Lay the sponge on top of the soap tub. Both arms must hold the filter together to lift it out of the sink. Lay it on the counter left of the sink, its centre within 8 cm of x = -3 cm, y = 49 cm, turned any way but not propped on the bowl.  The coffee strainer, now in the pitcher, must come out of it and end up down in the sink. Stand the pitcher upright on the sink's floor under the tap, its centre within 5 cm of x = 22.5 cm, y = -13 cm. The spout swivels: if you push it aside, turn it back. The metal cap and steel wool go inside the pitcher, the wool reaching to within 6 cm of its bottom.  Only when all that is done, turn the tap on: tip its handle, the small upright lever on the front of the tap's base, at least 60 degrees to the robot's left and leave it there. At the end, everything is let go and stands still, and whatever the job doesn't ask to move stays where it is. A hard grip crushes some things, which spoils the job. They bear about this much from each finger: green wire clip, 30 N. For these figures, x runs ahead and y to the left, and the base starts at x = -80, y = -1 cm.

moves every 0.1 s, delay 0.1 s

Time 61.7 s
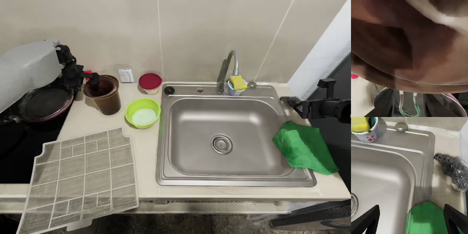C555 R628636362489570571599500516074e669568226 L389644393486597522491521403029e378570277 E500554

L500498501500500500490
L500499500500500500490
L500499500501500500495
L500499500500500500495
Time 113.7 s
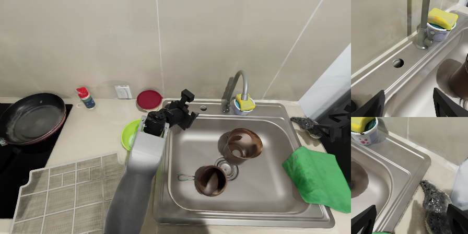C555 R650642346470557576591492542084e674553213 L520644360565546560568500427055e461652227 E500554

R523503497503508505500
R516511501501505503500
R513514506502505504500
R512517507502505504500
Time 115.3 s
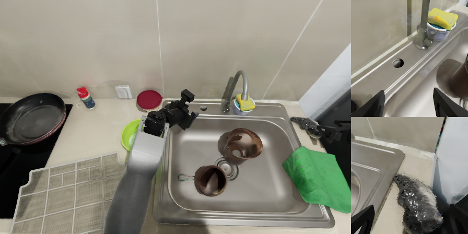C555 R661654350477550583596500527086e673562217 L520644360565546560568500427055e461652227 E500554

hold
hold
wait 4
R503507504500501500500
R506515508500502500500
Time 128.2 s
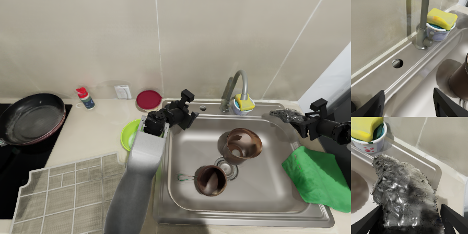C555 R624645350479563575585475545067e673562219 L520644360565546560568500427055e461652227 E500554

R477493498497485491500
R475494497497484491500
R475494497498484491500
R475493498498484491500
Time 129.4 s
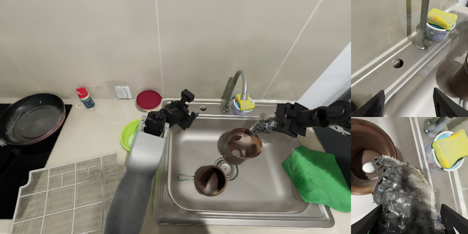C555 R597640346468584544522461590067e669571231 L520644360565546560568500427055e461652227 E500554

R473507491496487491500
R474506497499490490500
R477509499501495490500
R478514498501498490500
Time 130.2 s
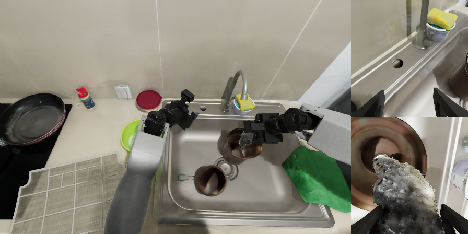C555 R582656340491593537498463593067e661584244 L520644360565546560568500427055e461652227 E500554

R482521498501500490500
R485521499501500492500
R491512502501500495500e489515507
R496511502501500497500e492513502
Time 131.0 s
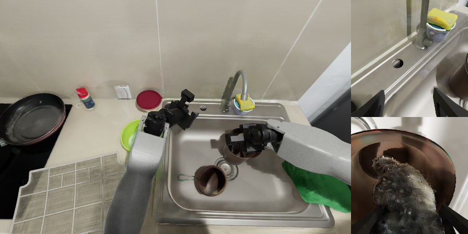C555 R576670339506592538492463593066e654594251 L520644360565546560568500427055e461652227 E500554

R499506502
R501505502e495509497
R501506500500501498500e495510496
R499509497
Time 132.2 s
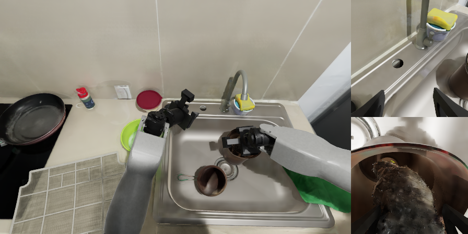C555 R575673338509592538491463593076e652597251 L520644360565546560568500427055e461652227 E500554

R501461496
R502461498e508489495
R507462498502503503500e510492487
R512466494502506507500
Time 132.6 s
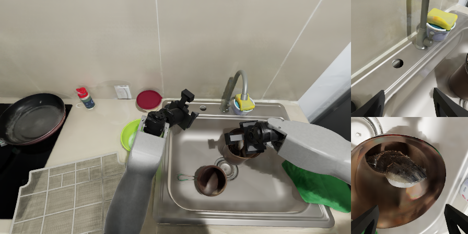C555 R575656338508591541493460591076e655593249 L520644360565546560568500427055e461652227 E500554

R514478488499506506500
R522485492500509507500
R524486498502511511500
R528489496502512512500
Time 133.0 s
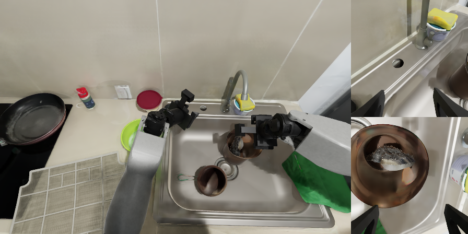C555 R581647337500591543509458590076e660589241 L520644360565546560568500427055e461652227 E500554

R531493492501512511500e514490464
R530493492501512512500e513489465 L509500504500500499505
R528490493501514515500e514484465 L518501508501501499505
R529489493501514515500e515478467 L529503512501502498511
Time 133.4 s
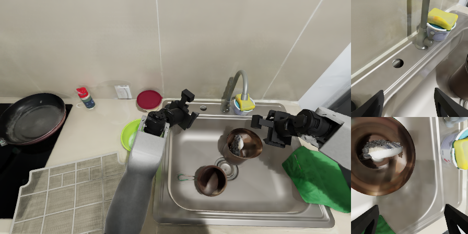C555 R589643337493589545527458587076e665585231 L522645361565546560568500426059e463651228 E500554

R531489494501514513500e515473470 L535502515501502498509
R530490495501512511500e514471474 L533502515501502498505
R522494494500509508500e511474481 L533502516502502498510
R516498494500506506500e508479487 L532504517502501498509
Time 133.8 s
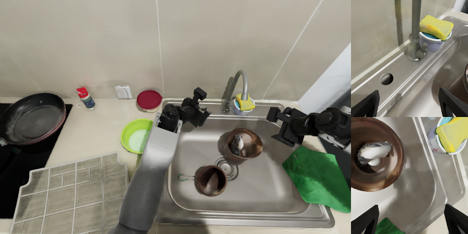C555 R598639336487586550546461580076e668579223 L535647367569543559565499424072e470650234 E500554

R511498495500504504500 L533505517501501498505e507493520
R506500496 L532505516e502493522
R502501497 L525504516
L512506518501500501500
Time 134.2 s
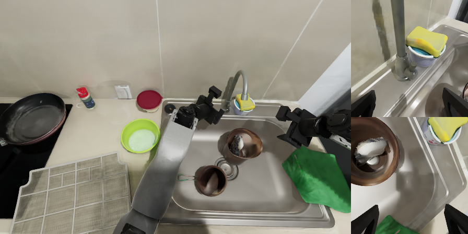C555 R601639335486585550550462578076e670574220 L550649372571541557564498423076e474648240 E500554

L513505513
L512504509e495495513
L508500505e490497510
Re501493502 L506499504
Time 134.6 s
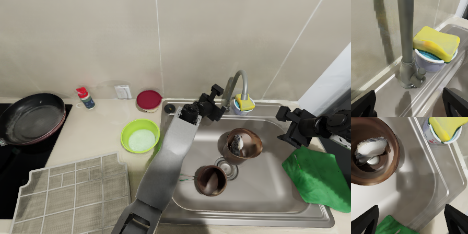C555 R601639335486585550550462578076e670574220 L555651375572540557563498422076e475646245 E500554

Re502492503 L499502509
R501495502 L502504508
R501493504 L505502506e493497509
L505501505e491496510
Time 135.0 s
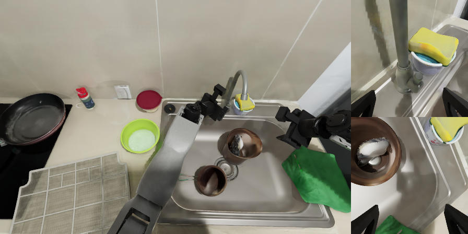C555 R601638336486585550550462578076e670573221 L555653378570541559565498424076e474645247 E500554

R499503497 L505500505
L501502505
R500498501 L500501503
Le495499502
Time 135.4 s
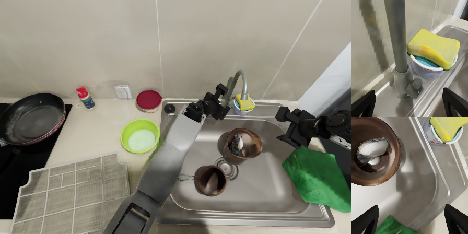C555 R601638335486585550550463578076e670573221 L557654379571541557563499423076e473645250 E500554

L499499501e495499502
L498498502
hold
hold
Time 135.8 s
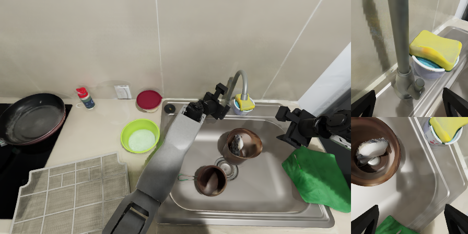C555 R601639335486585550550463578076e670573221 L557653379571541558564499423076e472644251 E500554

hold
L503503507
L506507513
L510509515
L515506514e504490517
L518503513e504490518
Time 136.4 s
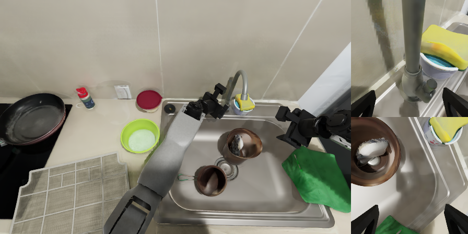C555 R601639335486585550550463578076e670573221 L559658385570542558564499424076e474642255 E500554

L516503513
L507502509
L503499504
L495498503
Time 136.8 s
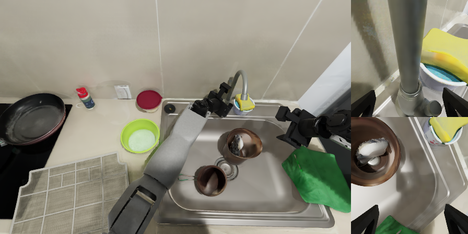C555 R601639335486585550550463578076e670573221 L563660388570542558564499423076e475640259 E500554

L488499504
L483499504e482499504
L481500504e478500504
L483499505
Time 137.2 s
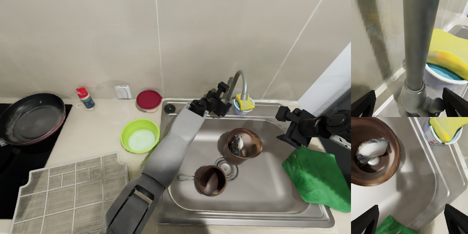C555 R601639335486585550550463578076e670573221 L561660388572541556563497422077e473640260 E500554

L485500504
L485501504
L484502504
L486502504
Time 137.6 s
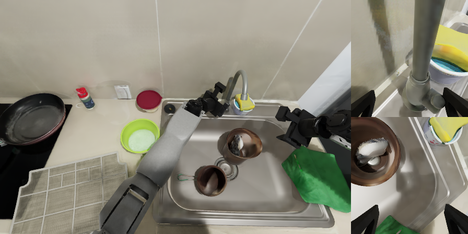C555 R601639335486585550550463578076e670573221 L558660388572541556562498421077e469640260 E500554

L487502505
L487504504e488499501
L486505504e487499501
L485506504
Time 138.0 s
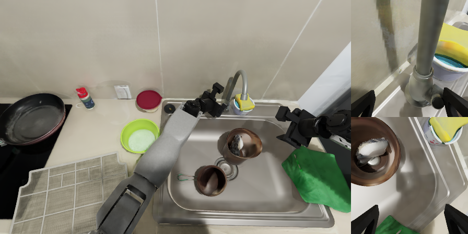C555 R601639335486585550550463578076e670573221 L556661387573540556562497422077e467640260 E500554

L488504505
L491503505
L491502504
L492502504
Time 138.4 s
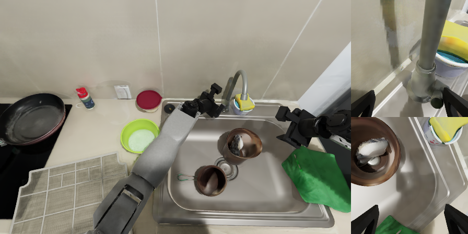C555 R601639335486585550550463578076e670573221 L555662387573540556562498421077e465640260 E500554

L492502505
L493501504
L494501504
L494500504
L495500503
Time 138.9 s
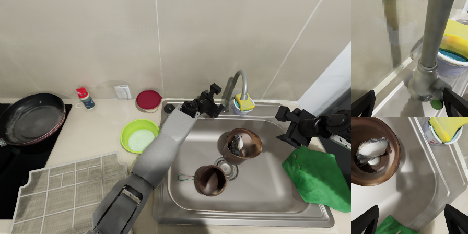C555 R601639335486585550550463578076e670573221 L554662388572540556562498422077e465640260 E500554

L496499503
L498499502
hold
L504498497
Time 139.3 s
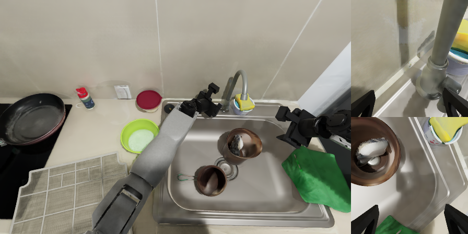C555 R601639335486585550550463578076e670573221 L551663390569541559565500424077e465640261 E500554

L508497494500503498500
L507497496
L505498497
L503499498
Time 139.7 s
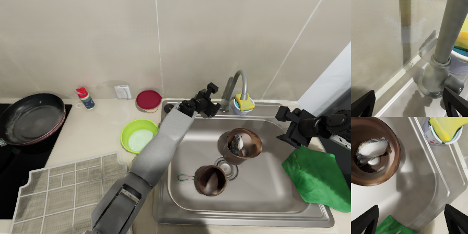C555 R601639335486585550550463578076e670573221 L551662390570541558564499423077e464641260 E500554

L501499499
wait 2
L496493494
L491487490
L481479479
L471478473
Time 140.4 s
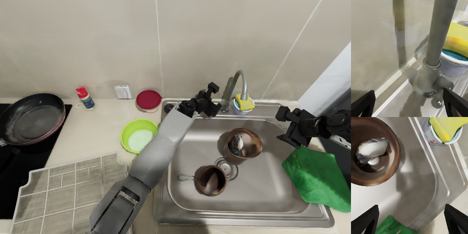C555 R601639335486585550550463578076e670573221 L550657385572540557563499422077e460642257 E500554

L467483472
L470489473
L475490475
L478491477
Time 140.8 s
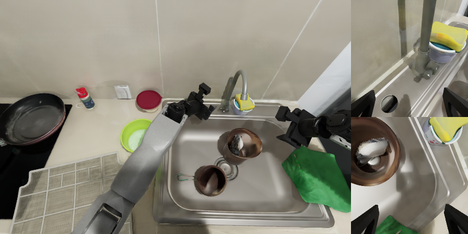C555 R601639335486585550550463578076e670573221 L538651376571540558563499423077e451645249 E500554

L482490480
L484492484
L487495487
L490496489
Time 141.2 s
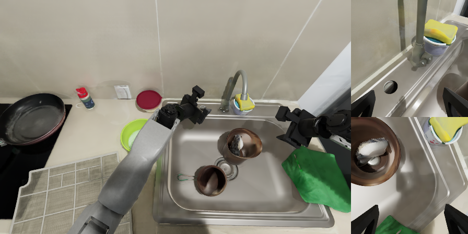C555 R601639335486585550550463578076e670573221 L532647369571540558563499423077e445647243 E500554

L494497493
L495497494
L495497495
L494496494
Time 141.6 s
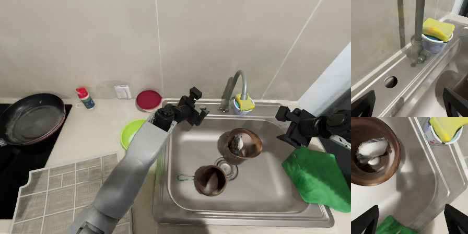C555 R601639335486585550550463578076e670573221 L530646367571540558563499423077e442647241 E500554

L493497495
L494497494
L494497494
L496498496
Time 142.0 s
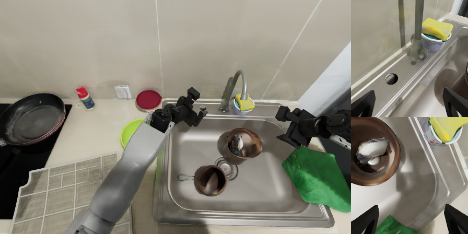C555 R601639335486585550550463578076e670573221 L527645365571540558563499423077e441647239 E500554

L498499498
hold
hold
hold
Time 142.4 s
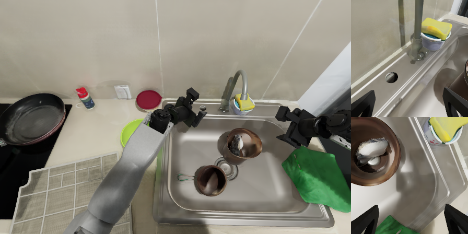C555 R601639335486585550550463578076e670573221 L527645365571540558563499423077e440647239 E500554

hold
hold
hold
hold
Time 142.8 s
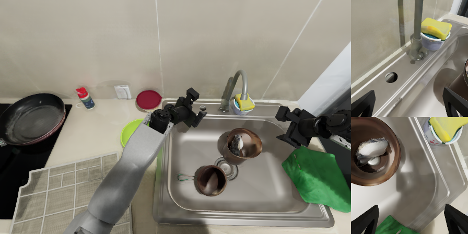C555 R601639335486585550550463578076e670573221 L527645365571540558563499423077e440647239 E500554

hold
hold
hold
hold
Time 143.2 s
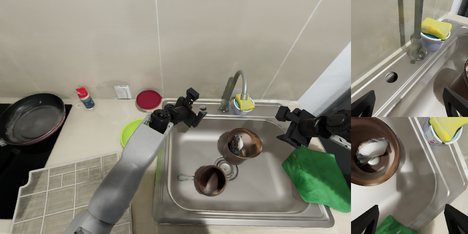C555 R601639335486585550550463578076e670573221 L527645365571540558563499423077e440647239 E500554

hold
hold
hold
hold
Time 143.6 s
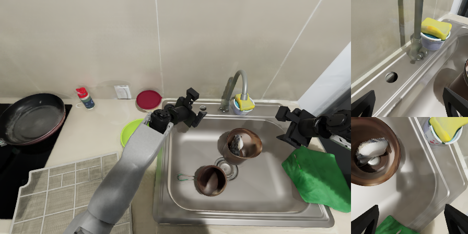C555 R601639335486585550550463578076e670573221 L527645365571540558563499423077e440647239 E500554

done
